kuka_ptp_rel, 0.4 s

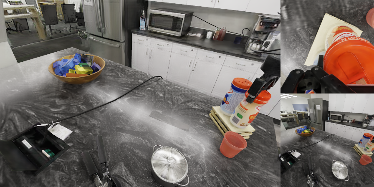R joints -2 -64 -3 -161 -3 98 23, 234 -25 205, 1 -1 -100, 45 89 0, 76. Camera 383 597 526, 41 -70 -59, -84 -54 6

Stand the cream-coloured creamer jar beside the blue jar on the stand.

PTP_REL {A1 -0.12, A2 -0.49, A3 -0.01, A4 -0.37, A5 0.06, A6 -0.20, A7 -0.11}
GRIP(62.5)
